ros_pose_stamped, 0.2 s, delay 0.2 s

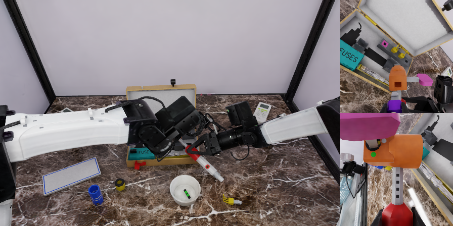R 312 -67 98, -5 93 -37, 59 -27 -76, 30. L 300 10 185, 72 -8 -68, 46 -68 57, 16. Camera -169 -1 663, 76 0 -65, 0 -100 -1
right_pose: {position: {x: 0.3123, y: -0.0666, z: 0.0984}, orientation: {x: -0.780, y: -0.271, z: -0.158, w: 0.541}}
right_gripper: {position: 0.0299}
left_pose: {position: {x: 0.2996, y: 0.0096, z: 0.1846}, orientation: {x: 0.849, y: 0.349, z: 0.348, w: 0.192}}
left_gripper: {position: 0.0162}

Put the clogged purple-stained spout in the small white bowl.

right_pose: {position: {x: 0.3125, y: -0.0743, z: 0.0983}, orientation: {x: -0.777, y: -0.274, z: -0.154, w: 0.545}}
right_gripper: {position: 0.0174}
left_pose: {position: {x: 0.2956, y: 0.0105, z: 0.1902}, orientation: {x: 0.851, y: 0.348, z: 0.343, w: 0.192}}
left_gripper: {position: 0.0101}
